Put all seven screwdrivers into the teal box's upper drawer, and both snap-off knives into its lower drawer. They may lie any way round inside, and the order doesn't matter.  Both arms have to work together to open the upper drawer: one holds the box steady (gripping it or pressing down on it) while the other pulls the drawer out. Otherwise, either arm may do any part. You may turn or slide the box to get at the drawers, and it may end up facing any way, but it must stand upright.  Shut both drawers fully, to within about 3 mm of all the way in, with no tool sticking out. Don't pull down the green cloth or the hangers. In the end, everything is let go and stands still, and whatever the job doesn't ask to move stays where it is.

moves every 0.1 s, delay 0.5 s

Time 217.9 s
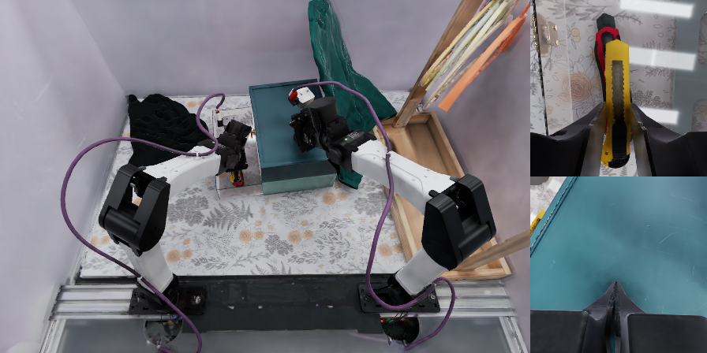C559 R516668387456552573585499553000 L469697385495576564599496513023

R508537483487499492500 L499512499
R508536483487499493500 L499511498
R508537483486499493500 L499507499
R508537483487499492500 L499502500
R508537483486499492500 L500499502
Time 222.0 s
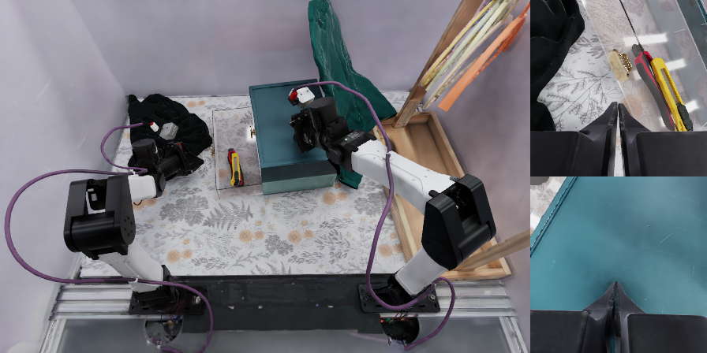C559 R516668387456552573585499553000 L442696389552540576582451470000

R508536483487500493500 L503497498502504497500
R508537483486499492500 L503497498502504497500
R508537483486499492500 L503497498501504497500
R508537483486499492500 L503498498500503498500
R508537483487499492500 L503499499
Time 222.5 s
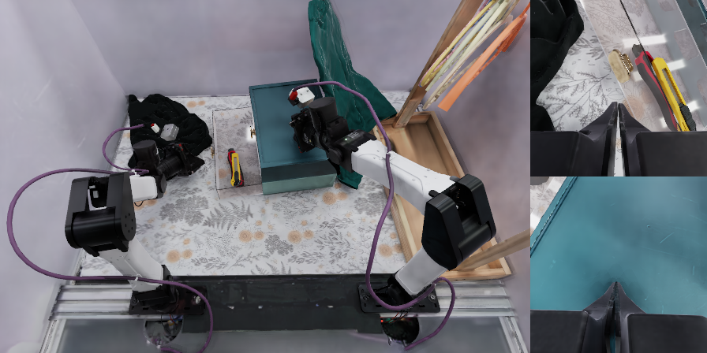C559 R516668387456552573585499553000 L442697389553539576581451468000

R508536483487499493500
R508537483486499492500
R508536483487499492500
R508536483487499493500
R508537483486499492500 L514497503
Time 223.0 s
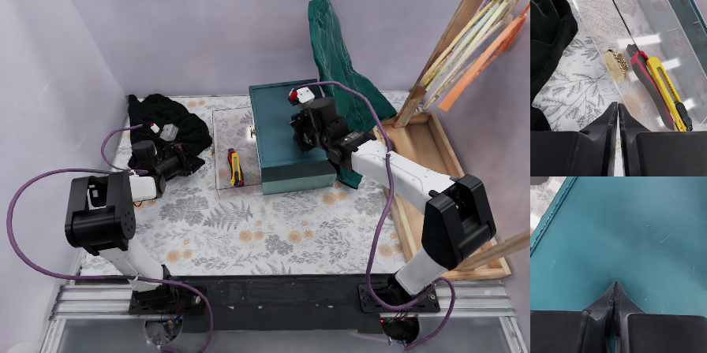C559 R516668387456552573585499553000 L443697389556536574579449465000

R508537483486499492500 L529495505
R508537483487499493500 L531494506
R508537483487499492500 L537493508
R508536483487499492500 L534492511502495500500
R508537483486499492500 L535491513502494500500
R508537483486499492500 L541490513503495500500
R508536483487499493500 L543491514503495499500
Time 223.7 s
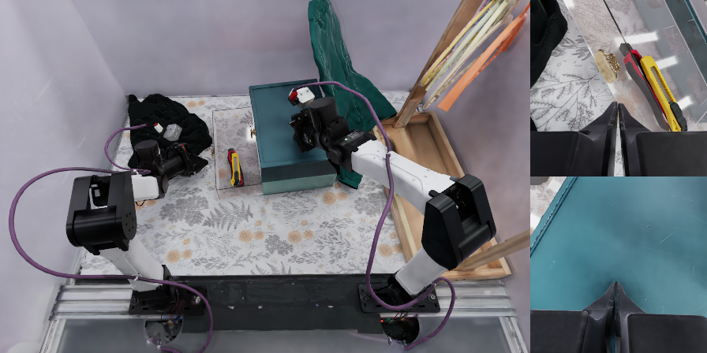C559 R516668387456552573585499553000 L448697388559537572577448463000

R508536483487499493500 L540490517503495499500
R508537483486499492500 L538489518503495499500
R508537483487499492500 L534489518504494499500
R508537483486499492500 L529489517504494499500
R508537483486499492500 L525489516504494499500
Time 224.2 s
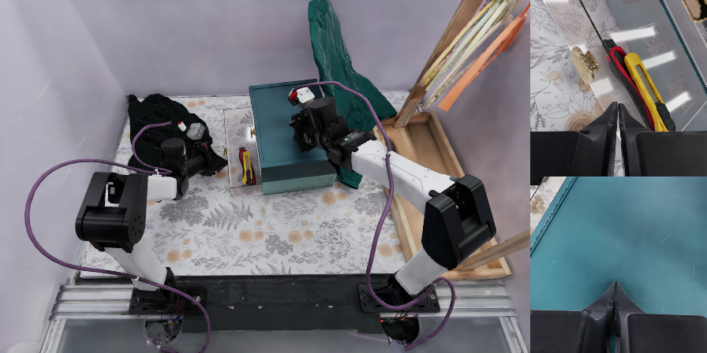C559 R516668387456552573585499553000 L464697388559538571577449463000

R508537483487499492500 L517488515504494499500
R508536483487499493500 L513488515505495499500
R508537483486499493500 L512488514505495499500
R508537483486499492500 L512488514505496499500
R508537483486499492500 L513487513505496498500
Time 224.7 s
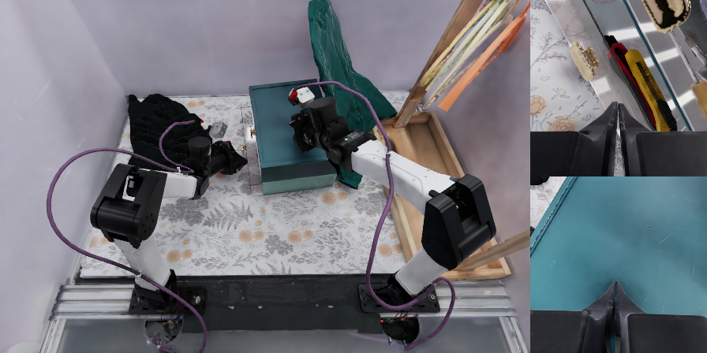C559 R516668387456552573585499553000 L478699390559539570578449463000

R508536483487499492500 L512487512505497498500
R508537483487499492500 L512487512505497498500
R508537483486499493500 L512487512505497498500
R508536483487499492500 L512487512504497498500
R508536483487499492500 L510486511505497498500
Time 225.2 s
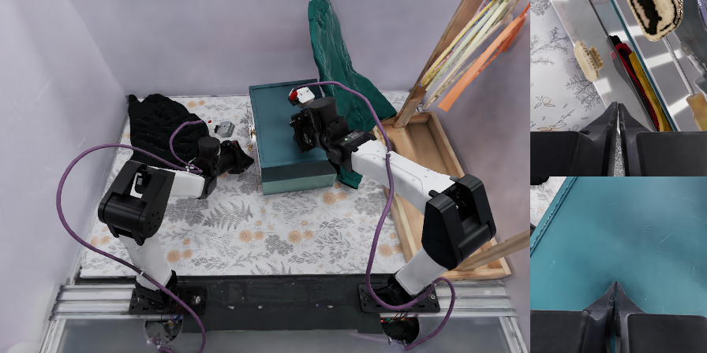C559 R516668387456552573585499553000 L483700391557540572579449465000

R508537483487499492500 L507486511505497498500
R508537483486499493500 L505486510505497499500
R508537483486499493500 L504486510504497499500
R508537483487499492500 L504486510504498499500
R508536483487499493500 L504486510504498499500
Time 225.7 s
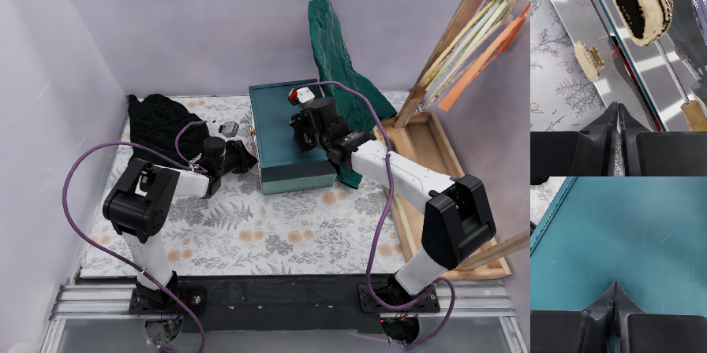C559 R516668387456552573585499553000 L486700391557540572579449465000

R508537483486500492500 L504487508504498499500
R508537483486499492500 L505490505503499498500
R508537483487499492500 L505492502
R508536483487499493500 L505493501
R508537483486499493500 L505493501502502498500
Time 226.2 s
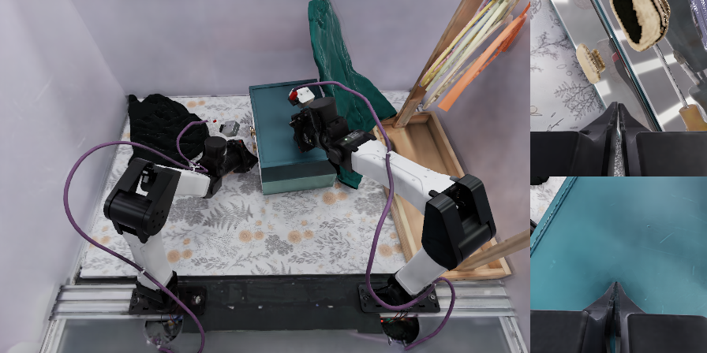C559 R516668387456552573585499553000 L486699392556539573579449466000

R508537483486499492500 L505493501502502498500
R508537483487499492500 L505494501502502498500
R508536483487499493500 L505493501502502498500
R508532484487499492500 L490489499
R507527485486500492500 L476485497
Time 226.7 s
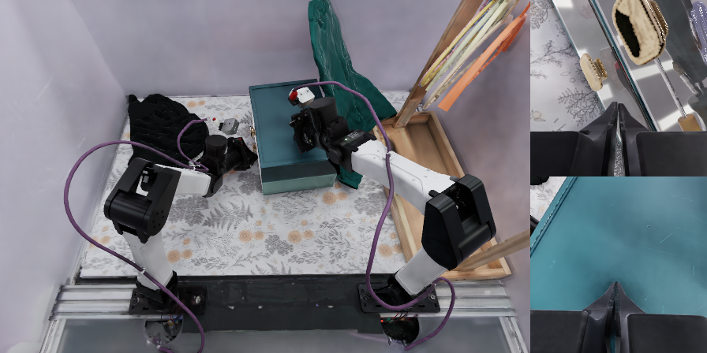C559 R516668387456552573585499553000 L486698394554538575580450468000

R507524485487499493500 L470484496
R506510488487499493500 L463482493
R505495491487499493500 L456490490
R504490492488500493500 L459504486496499505500
R503473495491500495500 L460507477493499506500
R502455499496500498500 L461505469491499507500
R506444493 L464497462489498507540
R509437487504500503500 L467490460490498507540
R513444481505500504540 L472497462489498507540
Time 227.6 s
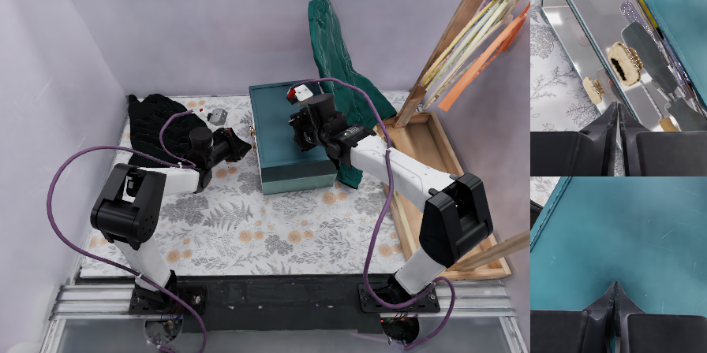C559 R516668386458559568585499553000 L480686396559527576575447460000

R514443480507500505540 L475511465486498507522
R509443489510500506540 L477530473484497507518
R504449497511500507522 L479540480483497507509
R500457503510500507518 L481541485485496506500
R499461506510500506510 L482538487487496506500
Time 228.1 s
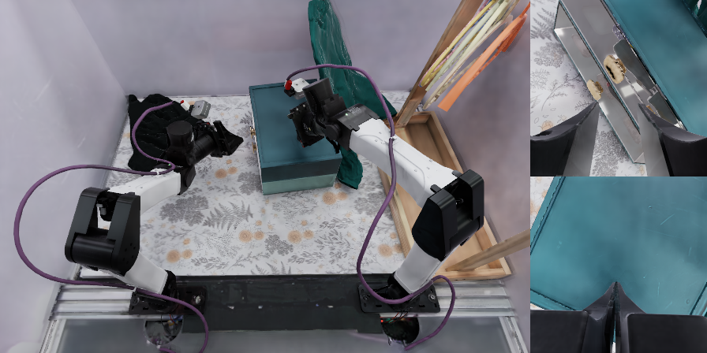C559 R518664382463571560585500553003 L473670391560523577575450457040

R498460507510500507500 L482535488489496506500
R497460507511500507500 L482534489489496506500
R497461507511500507500 L484532489490497505500
R497467506509500506500 L489524491492497504500
R497477506507500504500 L494514494495498502500
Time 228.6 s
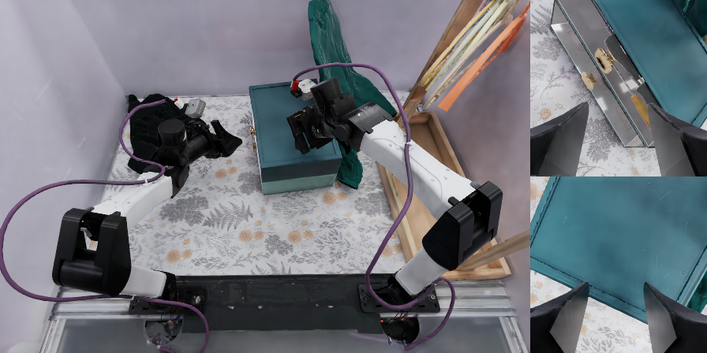C559 R522659376463573558584500554059 L471666386560526575575449457059

R498490506504500502500 L497505497
R499503504
R500507502
R501508501
R501508500
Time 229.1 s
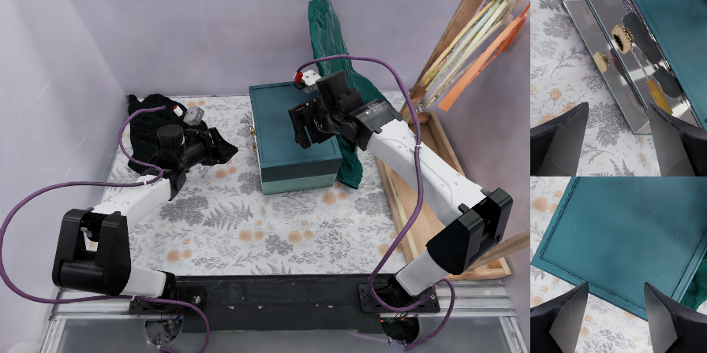C559 R521650377459566563584500554060 L467674383557535574578449463059

R501509500
R501509500
R501509500
R501509500
R501508500
